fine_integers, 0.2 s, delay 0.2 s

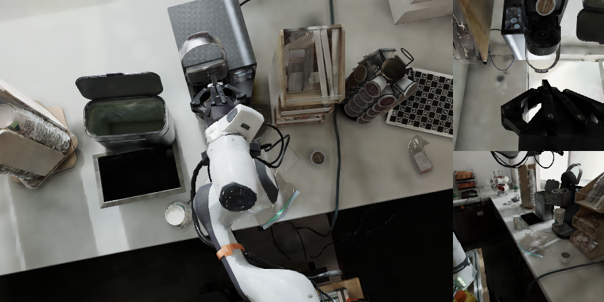R 707 58 507, 85 -3 -52, 4 100 1, 0. Camera 375 96 1572, 15 -3 -99, -21 -98 0
70687,5848,50738,509,21206,-186,0

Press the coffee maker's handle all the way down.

81466,6619,53447,477,21304,-262,8
